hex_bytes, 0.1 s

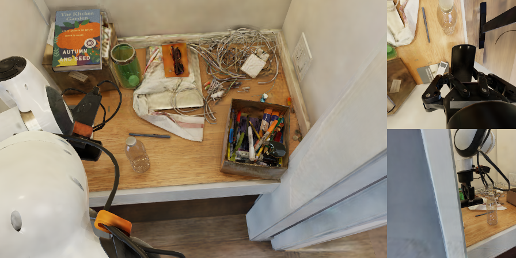R -336 750 326, 0 100 -2, -13 -2 -99, 63. Camera 943, 0 89 46, 100 0 0

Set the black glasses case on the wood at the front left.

8008018917FD7FC7EDBDA
